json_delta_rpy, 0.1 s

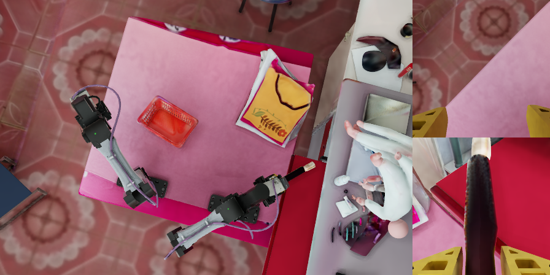R 127 -318 186, 60 -62 -51, -72 -69 -1, 23. L 179 391 287, 36 40 -84, 75 -66 0, 54. Camera -100 -104 1957, 18 5 -98, 27 -96 0

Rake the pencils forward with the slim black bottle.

{"right": {"position": {"x": -6.9, "y": -10.4, "z": 0.3}, "rotation": {"roll": -0.7, "pitch": -0.7, "yaw": -4.4}, "grip": 0.00}, "left": {"grip": 0.59}}
